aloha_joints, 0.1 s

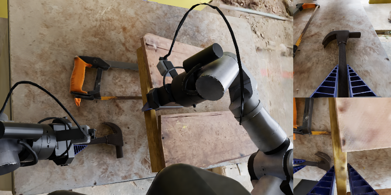R joints -91 -57 69 -92 -102 87 -55, 379 -126 101, -4 14 -99, 37 -92 -14, 27. L joints -5 58 -37 -137 52 33 107, 249 12 20, 30 -81 -50, -94 -35 0, 21. Camera 71 243 860, 38 -40 -84, 18 -86 49
[-0.089, 1.017, -0.653, -2.392, 0.910, 0.575, 1.871, 0.21, -1.583, -0.988, 1.199, -1.614, -1.772, 1.514, -0.952, 0.26]

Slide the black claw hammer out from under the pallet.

[-0.083, 1.025, -0.660, -2.381, 0.920, 0.545, 1.892, 0.00, -1.583, -0.988, 1.199, -1.614, -1.772, 1.514, -0.952, 0.00]
